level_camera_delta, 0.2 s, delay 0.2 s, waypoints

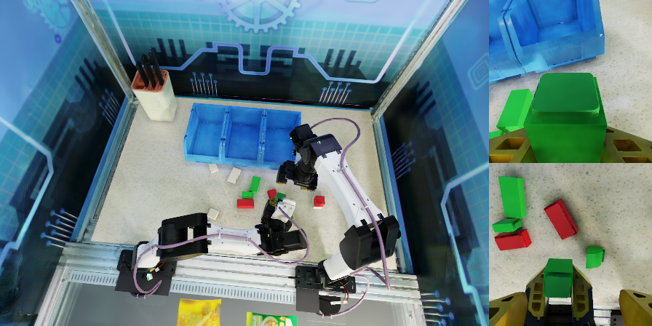R 164 799 337, -16 99 0, 97 16 -18, 68. L 127 886 302, 17 37 92, 95 17 -25, 31. Camera 980, 1 89 46, 100 -1 0

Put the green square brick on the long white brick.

R491504496498505502501 L508494517518500498469
